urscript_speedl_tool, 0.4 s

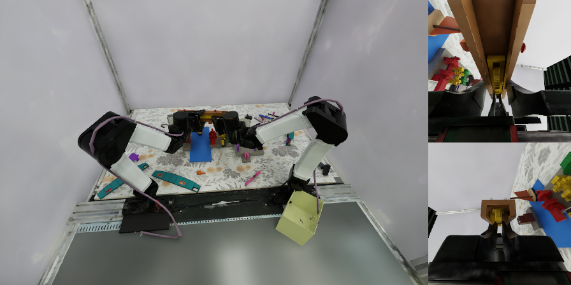R 4 491 687, -24 15 96, 8 99 -14, 10. L -57 499 715, 25 11 96, -7 -99 14, 48. Camera 707, 0 69 73, 100 0 0

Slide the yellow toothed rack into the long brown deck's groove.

speedl(in_tool([-0.018, -0.001, 0.008, -0.01, -0.02, 0.00]), a=5) # right
rq_move(238) # right
speedl(in_tool([0.002, 0.002, 0.002, 0.00, 0.00, 0.00]), a=5) # left
rq_move(241) # left
